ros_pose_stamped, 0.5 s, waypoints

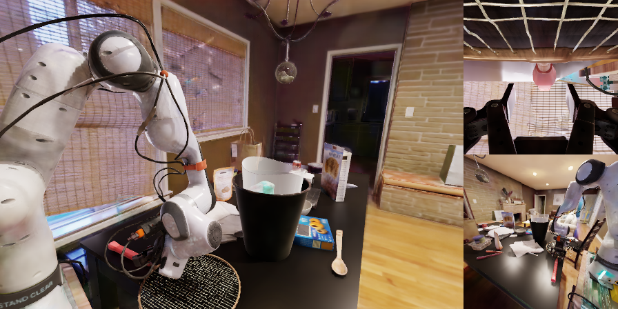R 285 84 35, -22 85 -49, -97 -25 0, 58. Camera 0 -607 532, 70 68 -21, 70 -72 1
pose: {position: {x: 0.2848, y: 0.0837, z: 0.0346}, orientation: {x: -0.683, y: 0.527, z: 0.400, w: 0.310}}
gripper: {position: 0.0579}

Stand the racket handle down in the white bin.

pose: {position: {x: 0.2752, y: 0.1022, z: 0.0186}, orientation: {x: -0.690, y: 0.523, z: 0.400, w: 0.301}}
gripper: {position: 0.0580}
